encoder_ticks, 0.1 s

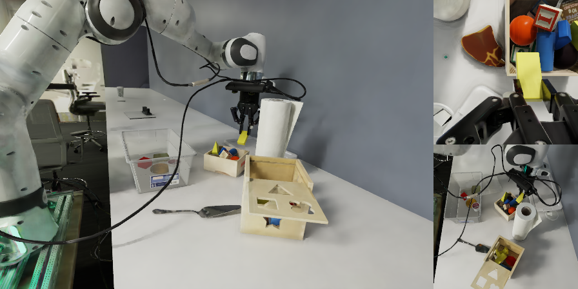R joints 8 35 -2 -74 -3 102 -30, 693 62 137, -10 -8 -99, -61 79 0, 28. Camera 217 -640 351, 43 85 -31, 90 -44 4
2142,2441,2023,1211,2008,3212,1710,28

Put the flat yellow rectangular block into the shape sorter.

2139,2402,2024,1184,2002,3201,1674,0
